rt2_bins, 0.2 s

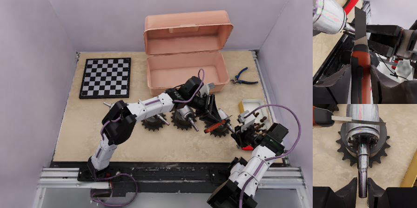R 171 -317 98, 68 38 -62, 51 -86 3, 16. L 205 -222 175, -20 -88 -44, -12 -42 90, 31. Camera -145 12 977, 47 3 -88, 2 -100 -3

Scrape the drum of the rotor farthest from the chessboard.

0 128 128 128 128 128 128 255 147 131 119 126 129 134 255
